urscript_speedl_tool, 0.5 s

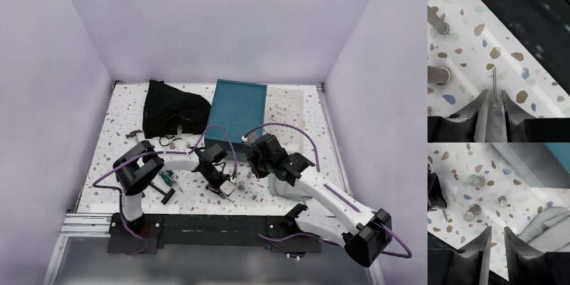R 144 840 372, -34 81 48, 81 -1 59, 17. L 35 957 305, 59 62 -52, -67 1 -74, 14. Camera 979, -1 87 50, 100 1 0

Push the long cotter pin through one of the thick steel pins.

speedl(in_tool([0.000, 0.000, 0.000, 0.00, 0.00, 0.00]), a=5) # right
rq_move(203) # right
speedl(in_tool([-0.007, 0.002, 0.006, 0.00, 0.00, 0.00]), a=5) # left
rq_move(216) # left
